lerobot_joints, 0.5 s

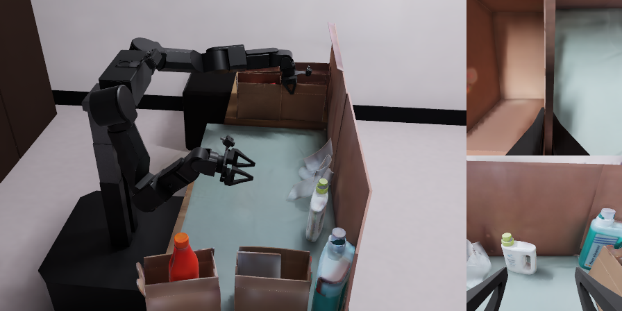R joints -16 1 -24 -120 -13 21 59, 466 -298 276, 98 -1 -18, 0 -100 2, 75. L joints 67 -40 -40 30 52 -19 -79, 600 507 157, 21 0 -98, -2 -100 0, 3. Camera 542 -1551 1193, -9 82 -56, 99 10 0
{"right_j1.pos": -16.1, "right_j2.pos": 1.2, "right_j3.pos": -24.1, "right_j4.pos": -120.0, "right_j5.pos": -13.0, "right_j6.pos": 20.8, "right_j7.pos": 59.0, "right_grip.pos": 75, "left_j1.pos": 67.1, "left_j2.pos": -39.6, "left_j3.pos": -40.0, "left_j4.pos": 30.4, "left_j5.pos": 51.5, "left_j6.pos": -18.5, "left_j7.pos": -78.6, "left_grip.pos": 3}

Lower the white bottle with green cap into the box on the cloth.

{"right_j1.pos": -21.9, "right_j2.pos": -11.1, "right_j3.pos": -7.5, "right_j4.pos": -101.1, "right_j5.pos": 13.6, "right_j6.pos": 1.8, "right_j7.pos": 46.3, "right_grip.pos": 75, "left_j1.pos": 61.3, "left_j2.pos": -40.3, "left_j3.pos": -42.7, "left_j4.pos": 55.3, "left_j5.pos": 56.4, "left_j6.pos": 1.3, "left_j7.pos": -84.2, "left_grip.pos": 0}
